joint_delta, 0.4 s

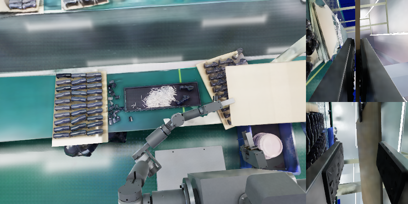R joints 45 -108 80 96 151 -50 -90, 244 -209 107, 95 21 25, -25 0 97, 31. L joints -108 -99 143 -82 -91 22 -4, 417 -138 163, 23 -97 12, -15 8 99, 3. Camera 168 293 1139, 27 -2 -96, -8 -100 0

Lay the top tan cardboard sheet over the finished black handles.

R500500500500500500500498 L584580287343473715397497
